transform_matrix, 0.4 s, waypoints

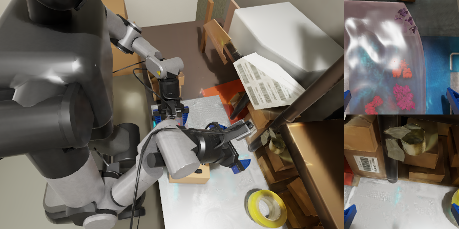R 433 -226 267, 80 10 -60, 15 -99 3, 102. L 255 -4 68, -3 -50 -87, -100 7 0, 102. Camera 180 -392 807, 10 51 -85, 98 -19 0
right matrix: 0.585 0.151 0.797 0.433 0.115 -0.988 0.102 -0.226 0.803 0.032 -0.596 0.267; gripper: 0.102
left matrix: -0.057 -0.998 -0.034 0.255 -0.865 0.066 -0.497 -0.004 0.498 0.001 -0.867 0.068; gripper: 0.102

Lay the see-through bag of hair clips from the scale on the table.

left matrix: -0.037 -0.999 -0.019 0.260 -0.866 0.041 -0.499 -0.022 0.499 -0.002 -0.866 0.034
